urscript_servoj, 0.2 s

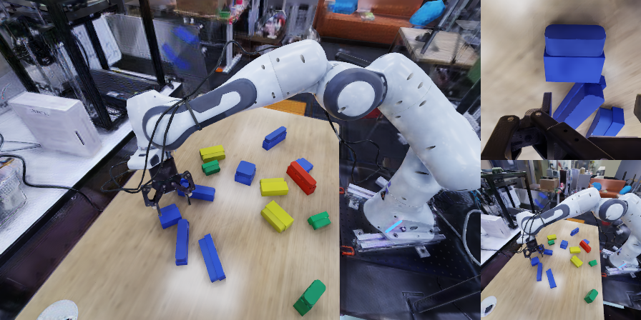R joints -8 56 21 -64 6 105 -124, 693 160 69, -27 36 -89, -79 -61 -1, 83. Camera 467 513 693, 7 -69 -72, -98 -16 5
servoj([-0.1358, 0.9789, 0.3728, -1.1146, 0.1113, 1.8316, -2.1702])
rq_move(13)

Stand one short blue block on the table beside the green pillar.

servoj([-0.0884, 1.0582, 0.3499, -0.9550, 0.0714, 1.7715, -2.1504])
